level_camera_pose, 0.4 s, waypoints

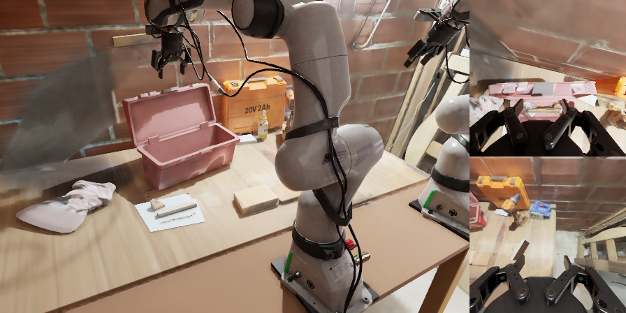R 653 242 1148, -23 87 42, 89 1 46, 90. L -238 286 1168, -15 96 23, 78 -2 62, 88. Camera 633, 0 48 88, 100 0 0
R663561537477587542589501546090 L441572542485596523578498562088

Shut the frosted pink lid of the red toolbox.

R663561537477587543589501546090 L438585544484597520578500563088
